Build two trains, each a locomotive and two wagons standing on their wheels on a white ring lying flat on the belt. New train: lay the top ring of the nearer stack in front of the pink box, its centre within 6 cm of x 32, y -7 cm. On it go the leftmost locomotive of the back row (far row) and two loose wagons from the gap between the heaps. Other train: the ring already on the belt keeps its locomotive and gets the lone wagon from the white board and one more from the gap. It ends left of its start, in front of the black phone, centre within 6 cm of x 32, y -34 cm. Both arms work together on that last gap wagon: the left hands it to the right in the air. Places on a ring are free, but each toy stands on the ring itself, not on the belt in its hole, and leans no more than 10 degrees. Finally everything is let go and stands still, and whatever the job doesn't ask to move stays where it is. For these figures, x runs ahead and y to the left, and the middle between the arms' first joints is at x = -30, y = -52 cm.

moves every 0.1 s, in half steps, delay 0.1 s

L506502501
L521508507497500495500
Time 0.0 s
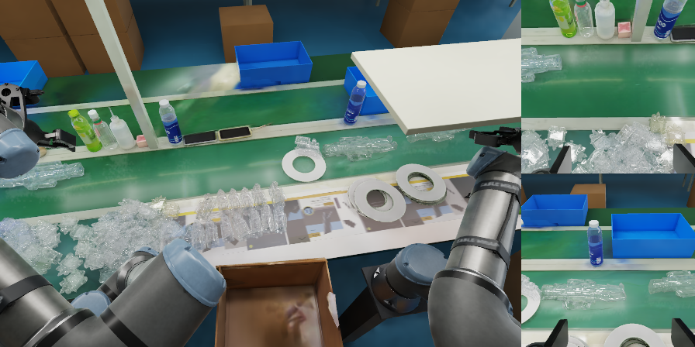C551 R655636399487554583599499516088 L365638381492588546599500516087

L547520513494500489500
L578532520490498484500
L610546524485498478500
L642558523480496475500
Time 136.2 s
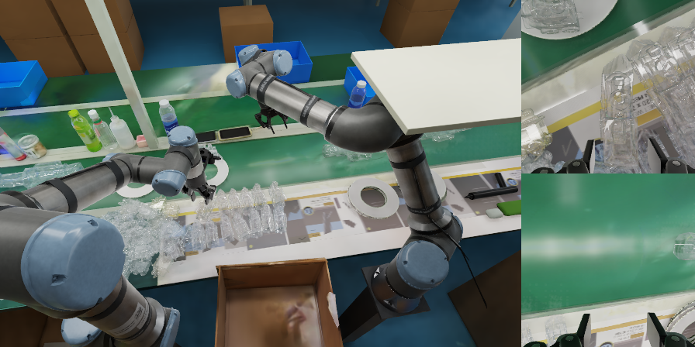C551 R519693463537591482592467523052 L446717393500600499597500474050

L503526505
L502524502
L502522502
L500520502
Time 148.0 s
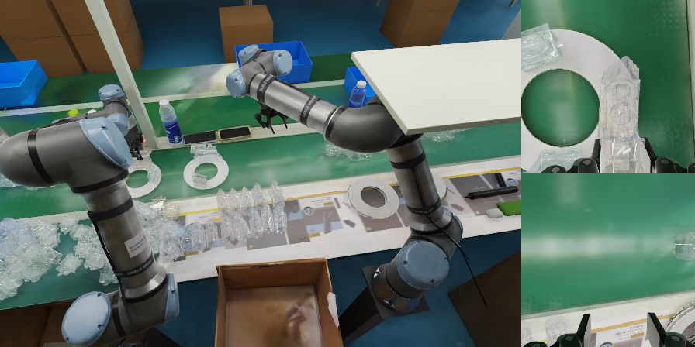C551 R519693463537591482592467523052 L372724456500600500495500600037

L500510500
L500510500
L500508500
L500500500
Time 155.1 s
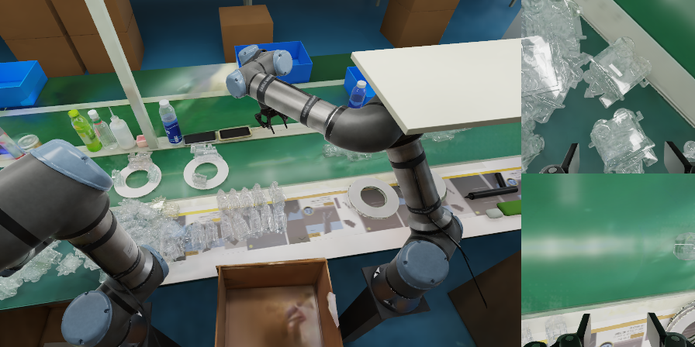C551 R519693463537591482592467523052 L333732372483598512557500582084

L497522504
L497520504
L497518504
L498518502
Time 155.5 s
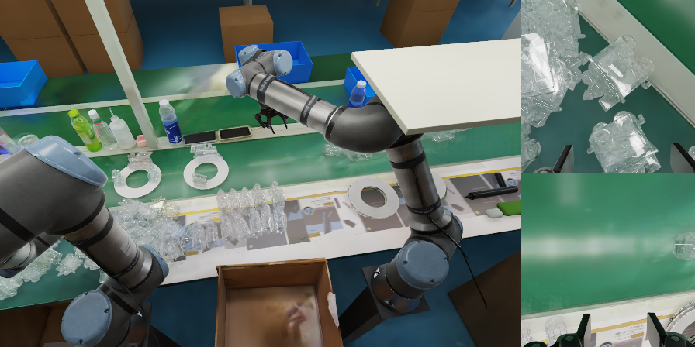C551 R519693463537591482592467523052 L333734373483598512557500582084

L500514502
L500514502
L500512502
L500510502
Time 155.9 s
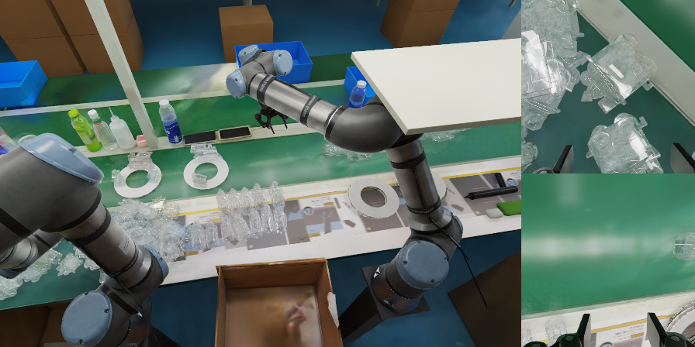C551 R519693463537591482592467523052 L333736373483598512557500582084

L500510502
L500510502
L500510502
L500510502
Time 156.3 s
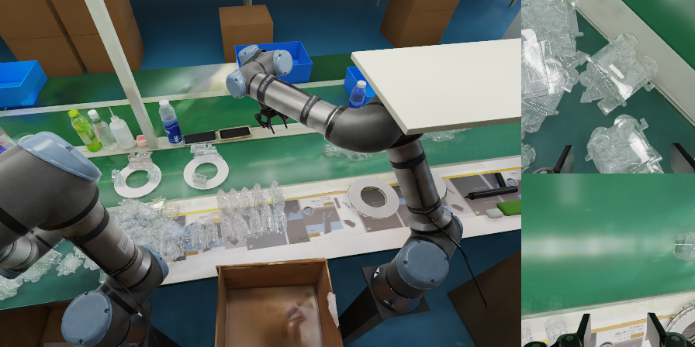C551 R519693463537591482592467523052 L333737373483598512557500582084

L500508502
L500508502
L500508502
L500508500
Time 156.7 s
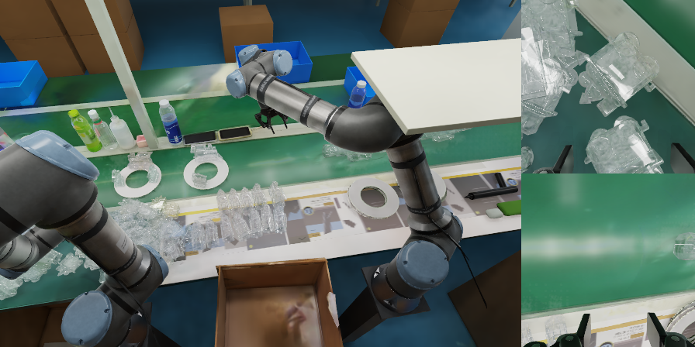C551 R519693463537591482592467523052 L332738373483598512557500582084

L500510500
L500510500
L500508500
L500506502
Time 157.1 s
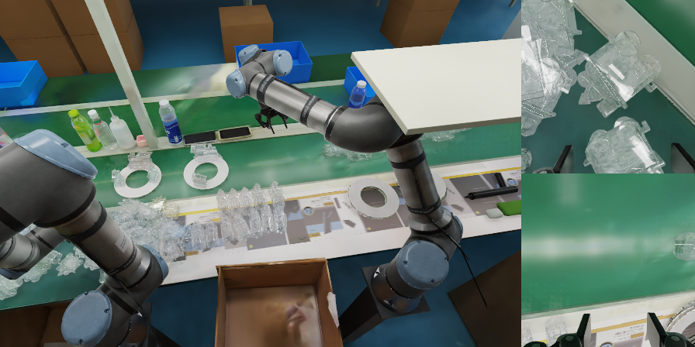C551 R519693463537591482592467523052 L332739373483598512557500582084

hold
hold
hold
hold
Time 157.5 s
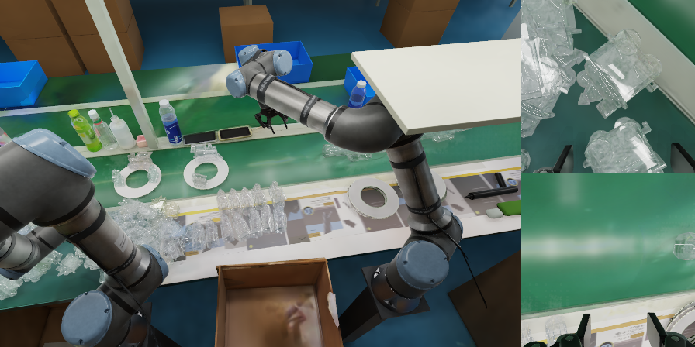C551 R519693463537591482592467523052 L332740373483598512557500582084

hold
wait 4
L500498498500500500460
L500498498500500500460
L500498498500500500460
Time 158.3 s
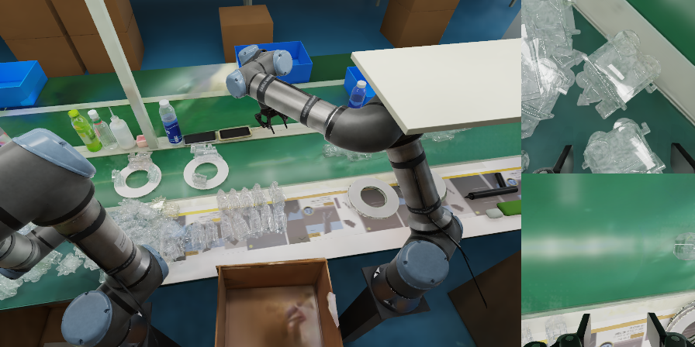C551 R519693463537591482592467523052 L332739374483598512557500582084

hold
L500498498500500500460
L500498498500500500460
L500490500500500500460
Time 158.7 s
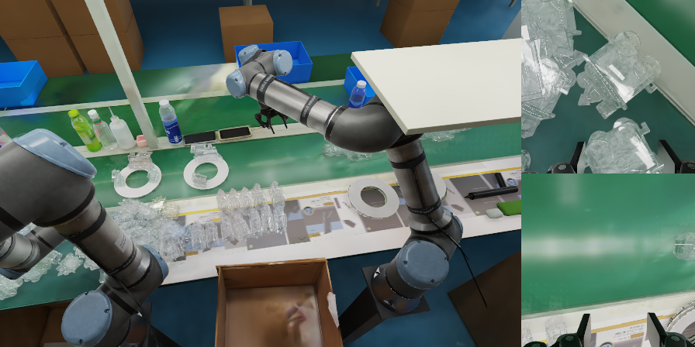C551 R519693463537591482592467523052 L332739373483598512557500582066

L500484500500500500460
L500462500
L500442502
L498420502
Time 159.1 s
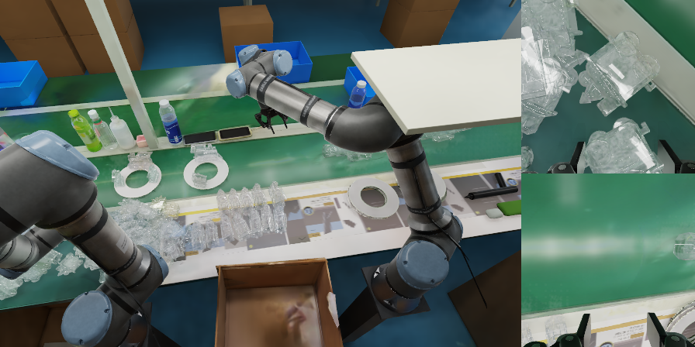C551 R519693463537591482592467523052 L332736373483598512557500582066

L500404502
L490392513
L482384524
L475378533
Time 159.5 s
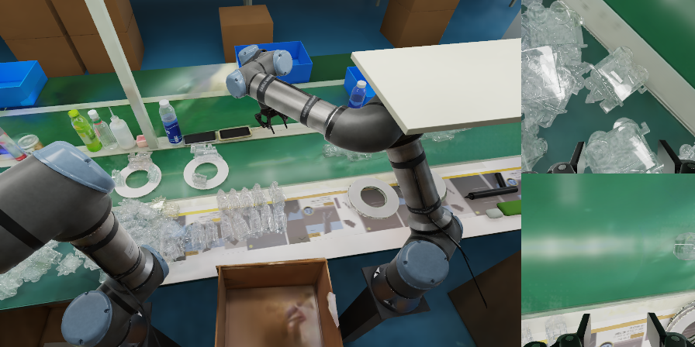C551 R519693463537591482592467523052 L332725374483598512557500582066

L472376540
L477404533
L484432524
L490460515
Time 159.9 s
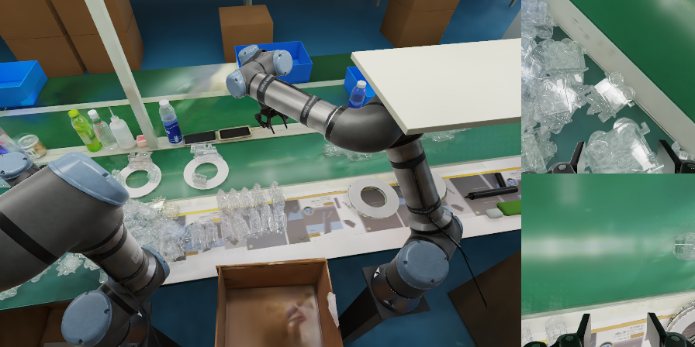C551 R519693463537591482592467523052 L329712378483598512557500582066

L495480507
L497490506
L497494504
L500498502
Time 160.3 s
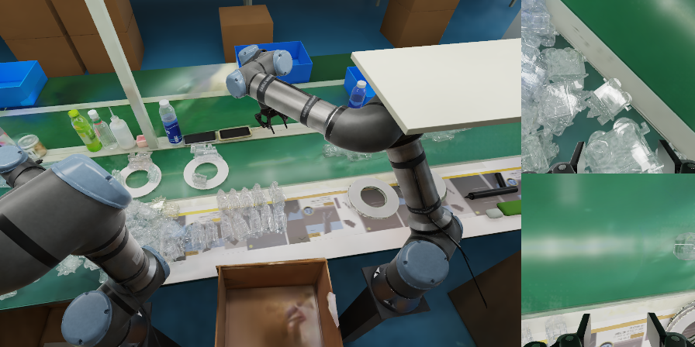C551 R519693463537591482592467523052 L328710379483598512557500582066

hold
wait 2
L511504510501500496490
L539512538502504484490
L587520580505506468490
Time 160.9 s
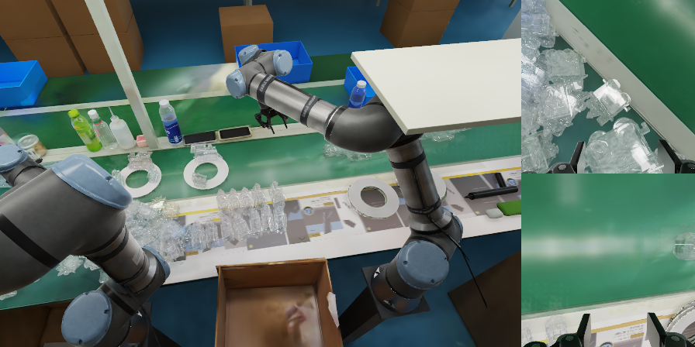C551 R519693463537591482592467523052 L329709379484598512557499582066

L649530623506508446490
L717532660505508426490
L688526633502506436490
L740518643496504420490
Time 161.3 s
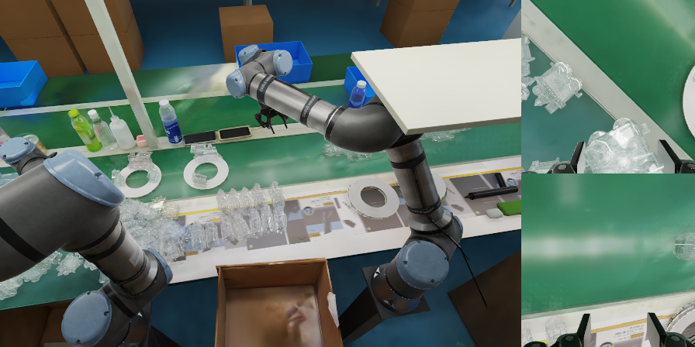C551 R519693463537591482592467523052 L347713395507599515558484580066

L683510602495502441490
L742502613485500425490
L690500583486500443490
L755488595475498425490
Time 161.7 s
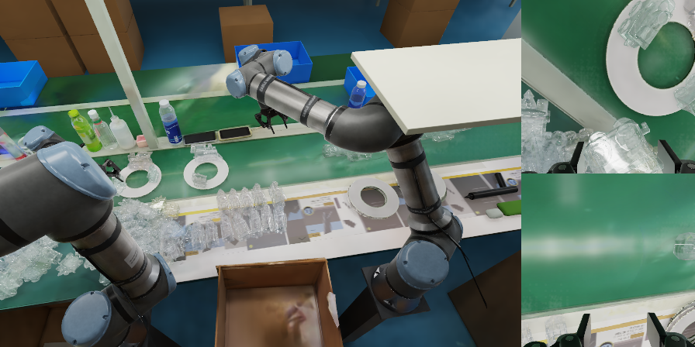C551 R519693463537591482592467523052 L372714408534593512552470580066

L698488570478498442490
L759476577464494428490
L702480556472496445490
L756466560455492433490
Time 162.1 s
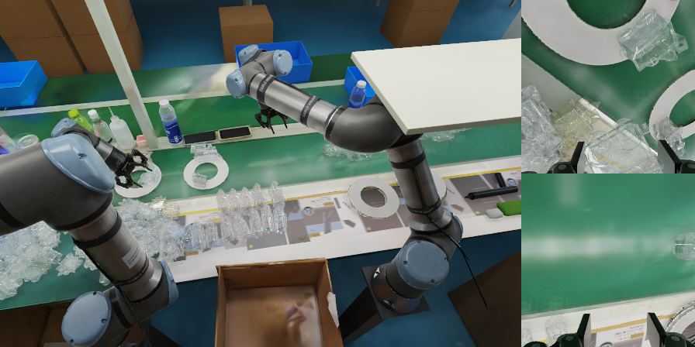C551 R519693463537591482592467523052 L400712418558581503543466584066

L698472542465494450490
L744462544450492440490
L771454542436490438490
L722462533447490450490
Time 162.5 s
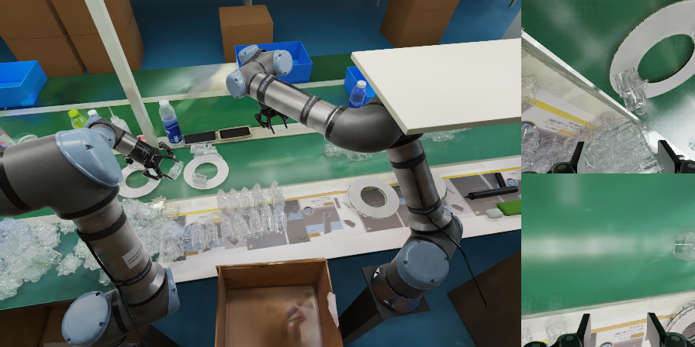C551 R519693463537591482592467523052 L427708424576565492533472590066

L732460531439490450490
L719464525438490456490
L703468520439490463490
L664474514450492472490
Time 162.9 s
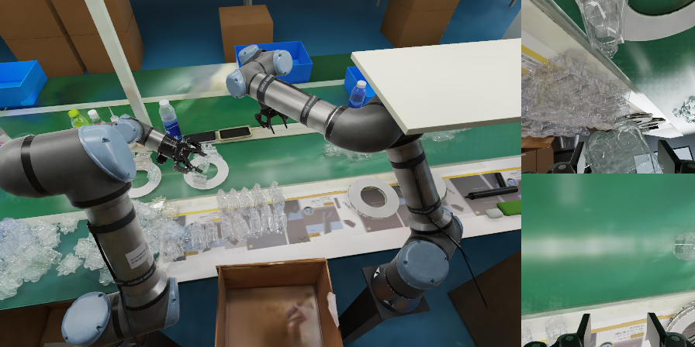C551 R519693463537591482592467523052 L455703427588544482525490596066

L612484509464494483490
L566492506479496489490
L534496503489498494490
L516500502494500497490
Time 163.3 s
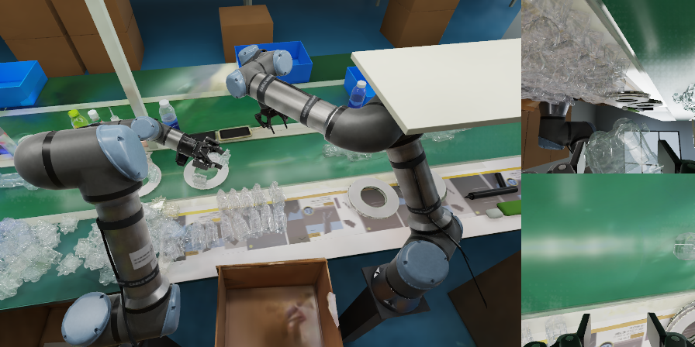C551 R519693463537591482592467523052 L468701428591535478522502597066

L506500501
hold
hold
R489502494500504502500
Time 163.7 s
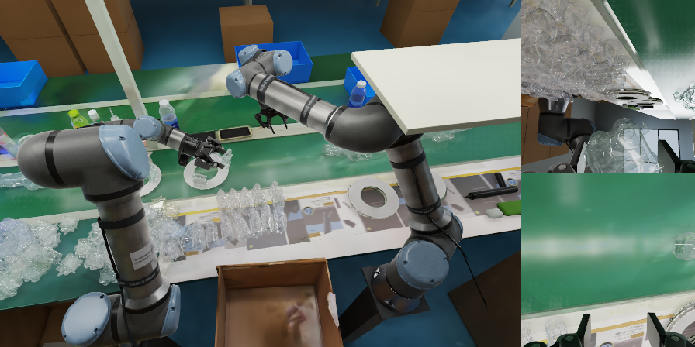C551 R519693463537591482592467523052 L469701428591534478523503597066

R457504475498514512500
R412508451494528525500
R362506421490542541500
R318496394484554552500
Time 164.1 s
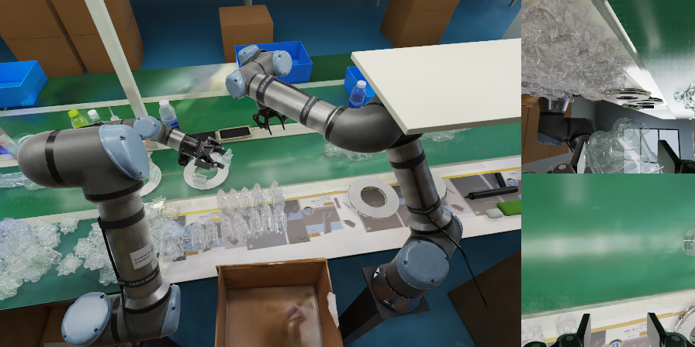C551 R513694460530593478595473517052 L469701428591534477523503597066

R288480375477560561500
R277460366470562562500
R328462393475546549500
R341450397473542545500
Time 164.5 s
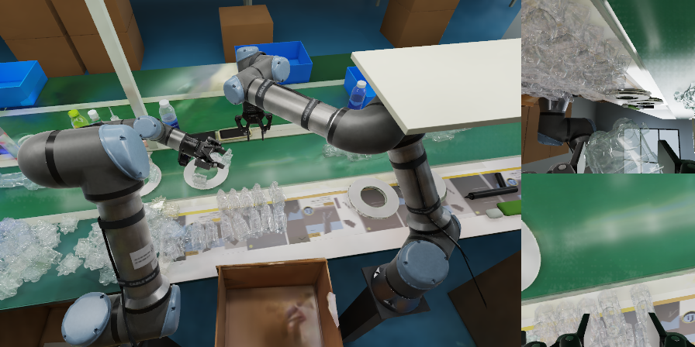C551 R488692445500594466600498494052 L469701429591534477523503597066

R366446409474534539500
R392450425477528531500
R425462446483518522500
R454474467490512515500
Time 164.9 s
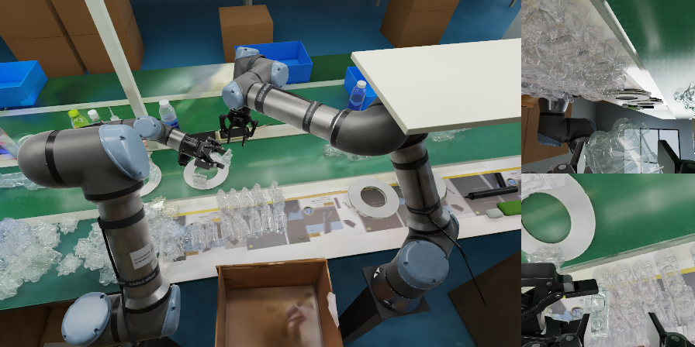C551 R473686435481589458597511480052 L469701429591534478523503597066

R476486482495506507500
R489492490
R495496495
R497496495
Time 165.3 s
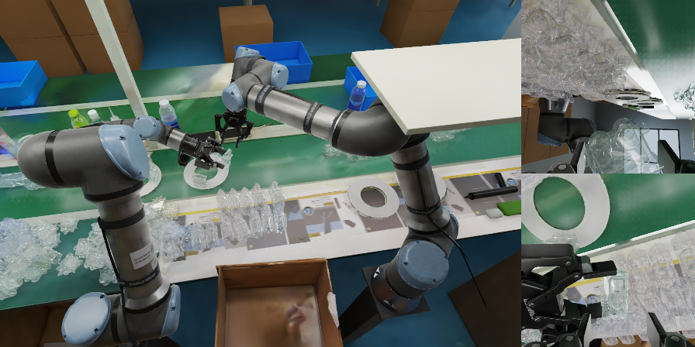C551 R471685433477587456596514477052 L469701428591534478523503597066

R498498498
hold
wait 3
R499508494500500500505
R496514487500500500505
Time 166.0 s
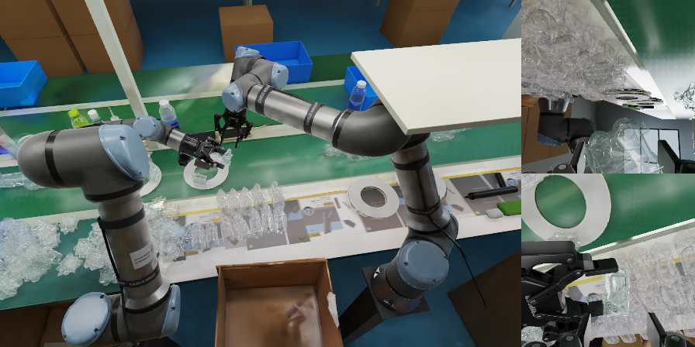C551 R470685433477587456596514477052 L469701428591534478523503597066

R494518485500500500505
R492522483500500500505
R492522485
R494524485
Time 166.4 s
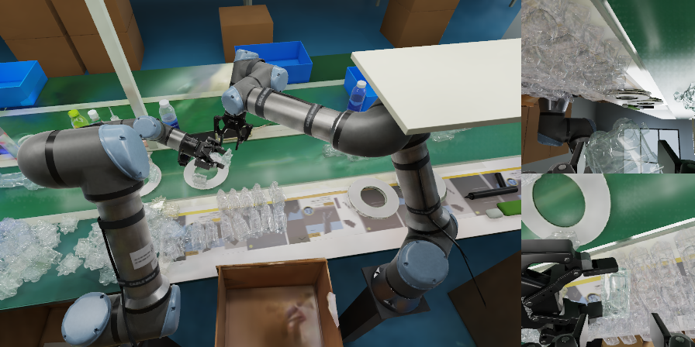C551 R470687431477587456596514477057 L469701428591534478523503597066

R494524487
R494522489
R494520489
R495516491
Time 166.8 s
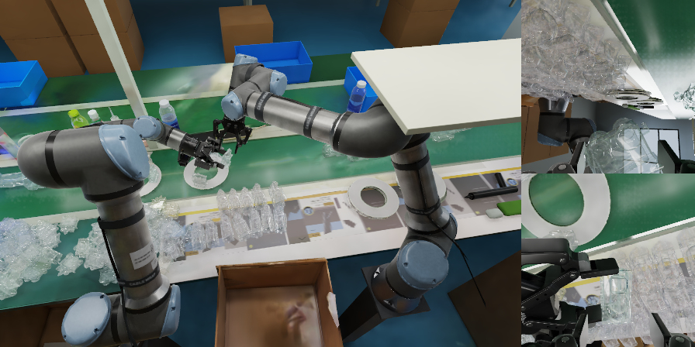C551 R469690430477587456596514477057 L469701428591534478523503597066

R495516491
R497514493
R497514493
R497512493
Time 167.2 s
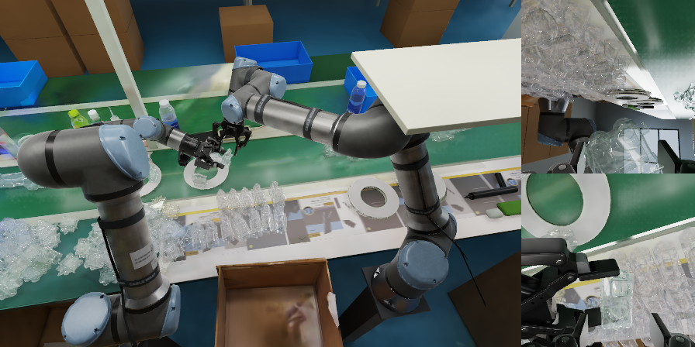C551 R469691429477587456596514477057 L469701428591534478523503597066

R497512493
R497510495
R497510495
R497508495
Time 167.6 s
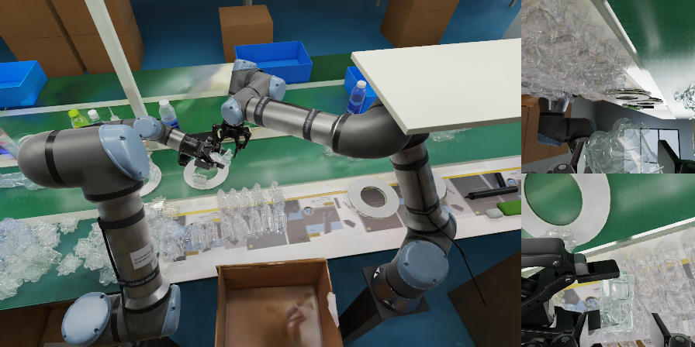C551 R468693428477587456596514477057 L469701428591534478523503597066

R497508495
R499508496
R499508496
R499508496
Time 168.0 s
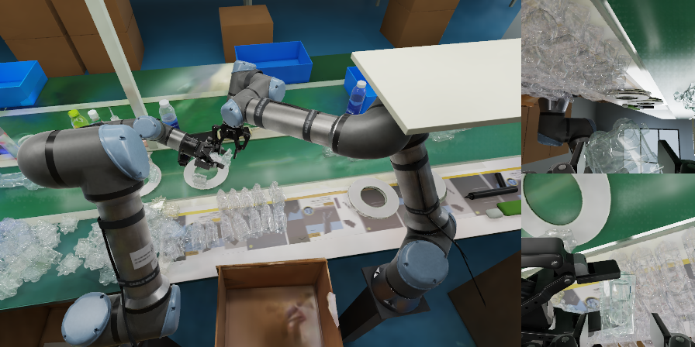C551 R468694427477587456596514477057 L469701428591534478523503597066

R499508496
R497508495
R497508495
R496508497
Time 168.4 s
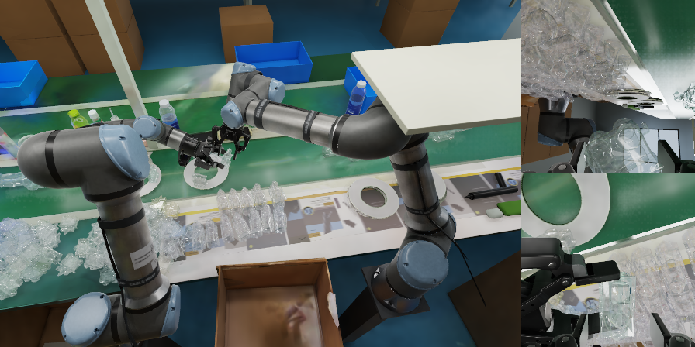C551 R468695427477587456596514477057 L469701428591534478523503597066

R498508498
R498506498
R500504498
R500504500
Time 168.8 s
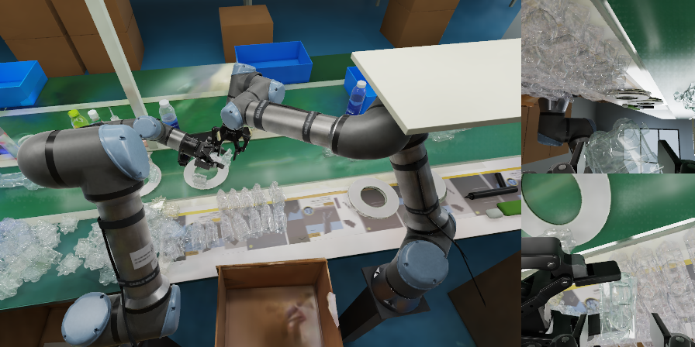C551 R467695427477587456596514477057 L469701428591534478523503597066

hold
R500502500500500500460
R500502500500500500460
R500504500500500500460
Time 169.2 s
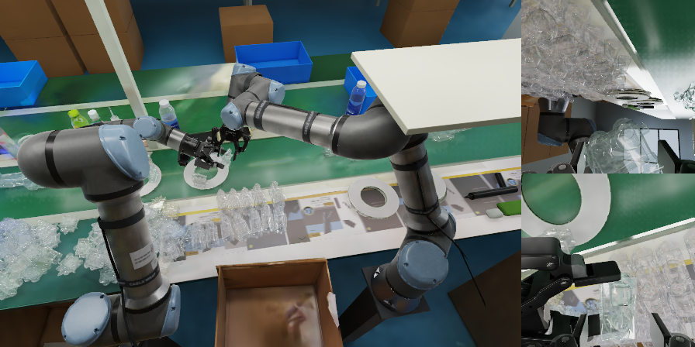C551 R467695427477587456596514477057 L469701428591534478523503597066

hold
R498502500500500500460
R500502500500500500470
R500502500500500500471
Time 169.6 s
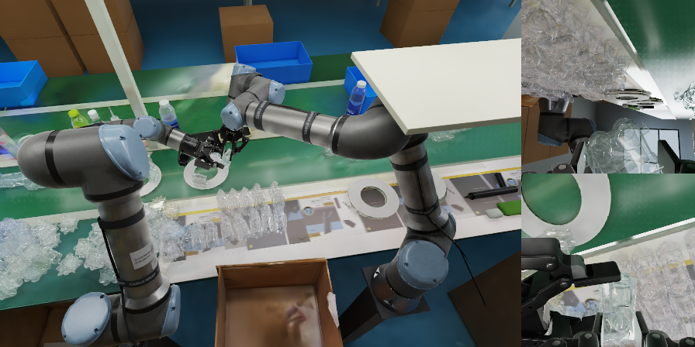C551 R467695427477587456596514477030 L469701428591534478523503597066

R500502500500500500471
L500500500500500500522
L500500500500500500522
L500498500500500500522
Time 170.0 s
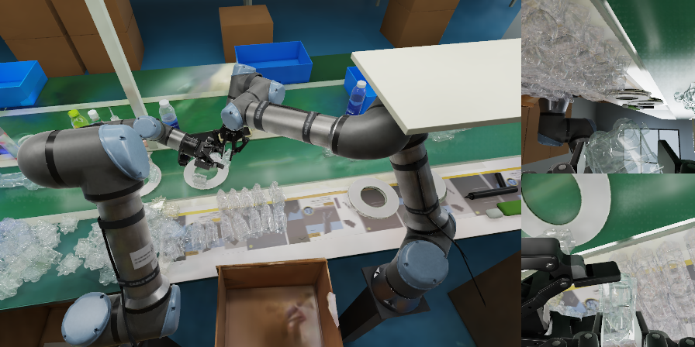C551 R467696427477587456596514477030 L469701428591534477523503597066

L500498500500500500522
L500498500500500500520
L500498500500500500505
hold
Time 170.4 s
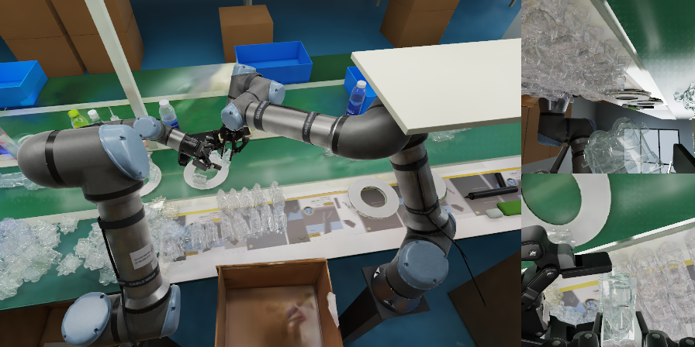C551 R467696427477587456596514477030 L469701429591534478523503597087

hold
L475496506
L412484521500498502500
L331468533
L262450535
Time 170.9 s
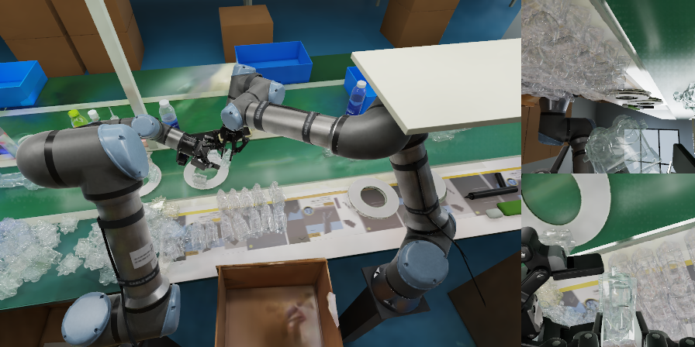C551 R467696427477587456596514477030 L463700430591535478523503597087

L294456526
L286446513500500498500
L324452502
L371464497
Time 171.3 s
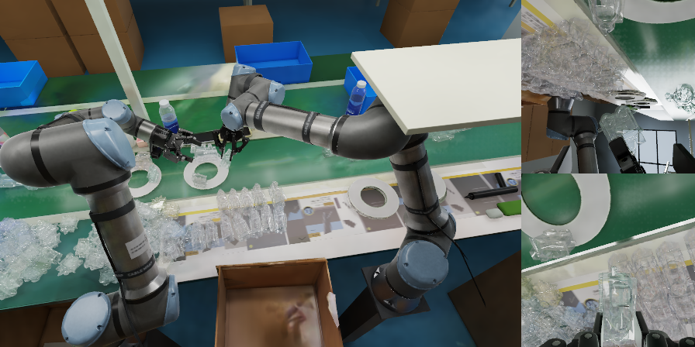C551 R467696427477587456596514477030 L437694433591535478522503597087

L417478498
L454488497
L478496499
L488500500
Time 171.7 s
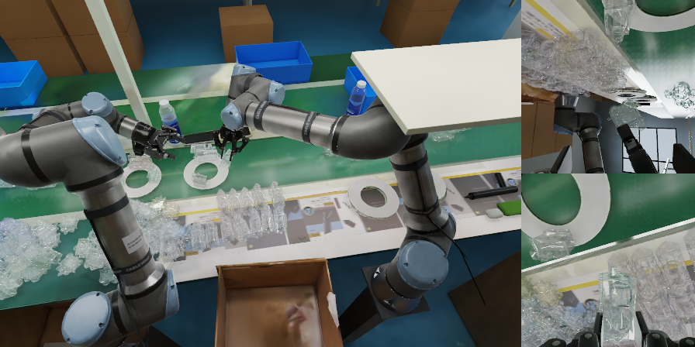C551 R467696427477587456596514477030 L427691433591535478522503597087

L494502499
hold
hold
hold
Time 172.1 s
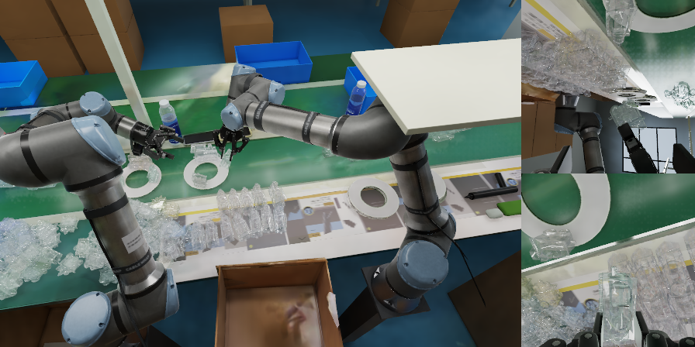C551 R467696427477587456596514477030 L426691433591534478522503597087

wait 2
R496510501502500498490
R490538511511500492490
R480576525525500481490
R468616542539502471490
R457642556552504465490
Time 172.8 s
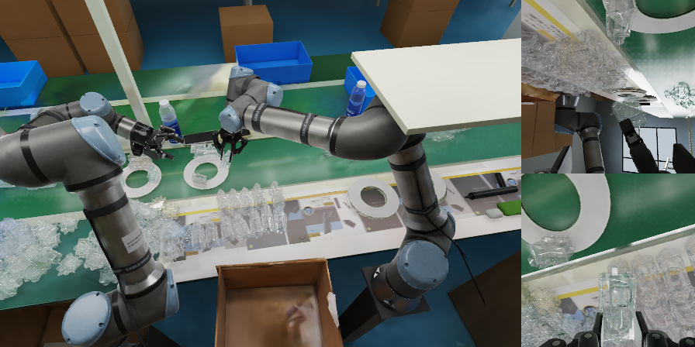C551 R466701428481590462597511478030 L426691433591534478522503597087

R450654567562506465490
R445648569566506467490
R448626565561506473490
R458594550550506479490
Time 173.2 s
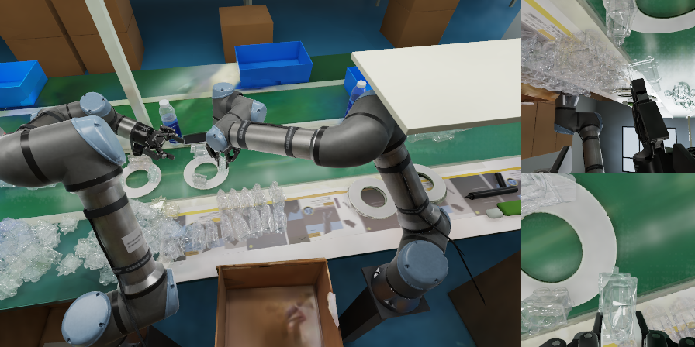C551 R460719436495599486597502478030 L427691433591534478522503597087

R471562534532504487490
R481534519519504493490
R490518511511502496490
R495508505
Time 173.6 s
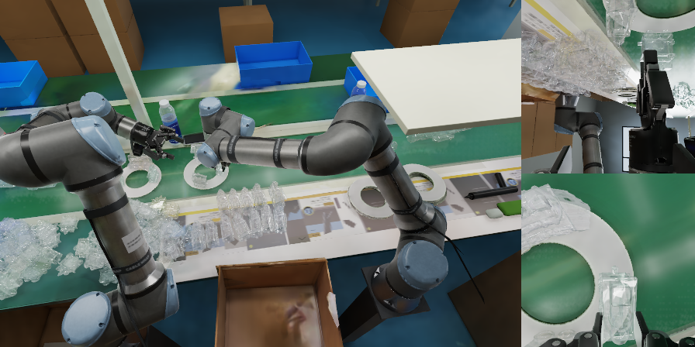C551 R457726440500600499597500476030 L427691433591534478522503597087

R497504504
hold
hold
hold
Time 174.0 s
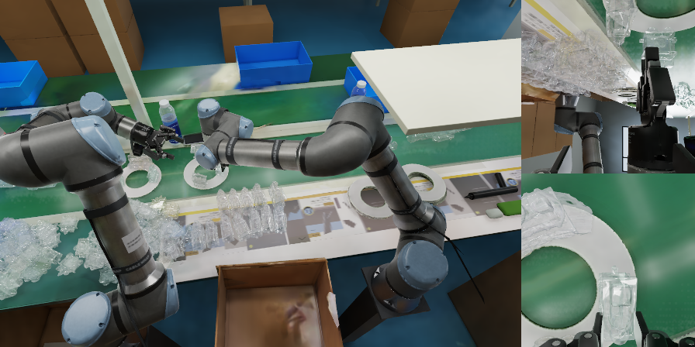C551 R456727440501600501597500476030 L427691433591534478522503597087

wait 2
R500502498
R500504498
R500506498
R500508498
R502510498
R502510500
R502510500
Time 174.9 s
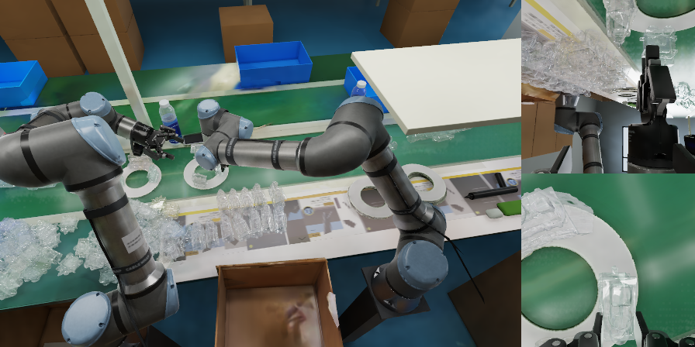C551 R456728440500600501597500476030 L427691433591534478522503597087

R502510500
R502512500
R502512500
R502512500
